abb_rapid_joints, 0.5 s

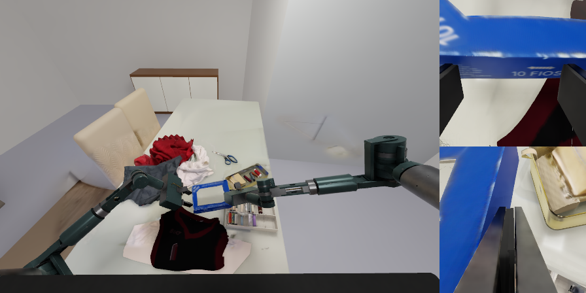R joints -21 78 -17 -91 21 52 93, 535 -68 94, 61 36 -71, 33 -93 -18, 0. L joints -102 -76 129 -105 -41 75 36, 499 148 91, 10 -59 -80, -98 -19 2, 59. Torso joints 196. Base. Camera 104 0 780, 76 -1 -66, 0 -100 0
T_ROB_R: MoveAbsJ [-20.7,77.6,-16.5,-90.7,21.3,51.6,93.4], vmax, fine, tool0;
T_ROB_R: g_MoveTo 0.0;
T_ROB_L: MoveAbsJ [-101.8,-75.8,129.3,-105.1,-41.5,75.0,36.1], vmax, fine, tool0;
T_ROB_L: g_MoveTo 59.3;
Set_torso [196.0];
Set_base [0.0,0.0,0.0];

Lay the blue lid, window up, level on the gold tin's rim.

T_ROB_R: MoveAbsJ [-18.7,74.2,-17.8,-89.5,23.0,45.0,90.4], vmax, fine, tool0;
T_ROB_L: MoveAbsJ [-103.0,-78.9,130.8,-102.8,-38.1,73.9,33.4], vmax, fine, tool0;
T_ROB_L: g_MoveTo 60.0;
